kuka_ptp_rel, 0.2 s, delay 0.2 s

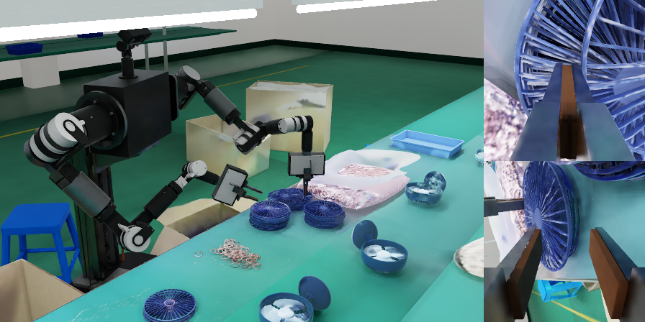R joints 127 -105 -141 -88 -4 63 116, 463 123 68, 73 51 -45, -37 -25 -89, 28. L joints -141 -95 135 -68 -32 108 22, 627 249 54, 1 0 -100, -93 -37 -1, 0. Camera 1029 -1616 879, -32 88 -34, 94 34 0

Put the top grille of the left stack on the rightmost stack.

R: PTP_REL {A1 1.26, A2 -0.46, A3 -1.26, A4 1.49, A5 0.08, A6 -0.23, A7 1.87}
R: GRIP(29.0)
L: PTP_REL {A1 0.00, A2 0.00, A3 0.00, A4 0.00, A5 0.00, A6 0.01, A7 -0.08}
